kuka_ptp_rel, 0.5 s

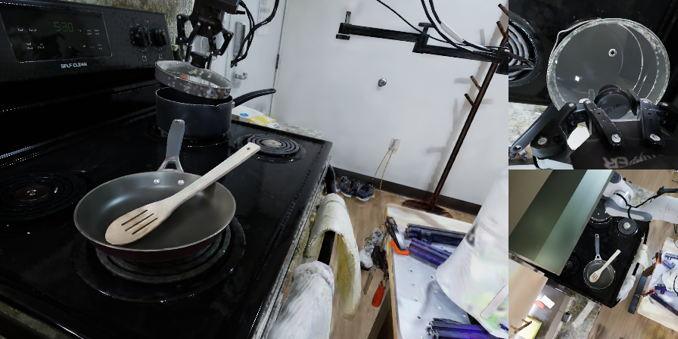R joints -33 23 20 -90 -8 125 64, 699 -204 193, 22 -6 -97, 94 27 19, 53. Camera 300 523 300, 25 -86 -44, -94 -33 12

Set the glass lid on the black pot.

PTP_REL {A1 -1.14, A2 -1.53, A3 0.17, A4 -3.52, A5 0.52, A6 2.04, A7 -0.74}
GRIP(12.6)
